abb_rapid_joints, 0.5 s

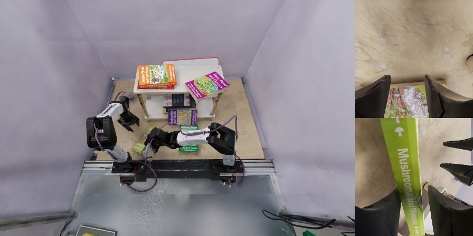R joints 75 108 67 0 -2 -76, 161 174 92, 16 73 -67, 41 57 72, 37. L joints 3 93 58 -52 -1 -49, 257 297 53, 3 3 -100, 79 -62 0, 50. Camera -176 -3 952, 49 1 -87, 0 -100 -1
T_ROB_R: MoveAbsJ [75.1,108.4,67.2,0.0,-1.6,-76.4], vmax, fine, tool0;
T_ROB_R: g_MoveTo 36.6;
T_ROB_L: MoveAbsJ [3.1,92.9,58.2,-52.4,-1.3,-48.6], vmax, fine, tool0;
T_ROB_L: g_MoveTo 49.9;

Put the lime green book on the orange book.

T_ROB_R: MoveAbsJ [75.3,106.6,61.9,5.5,-1.8,-75.1], vmax, fine, tool0;
T_ROB_R: g_MoveTo 0.0;
T_ROB_L: MoveAbsJ [3.1,92.9,58.1,-52.4,-1.3,-48.6], vmax, fine, tool0;
T_ROB_L: g_MoveTo 50.9;
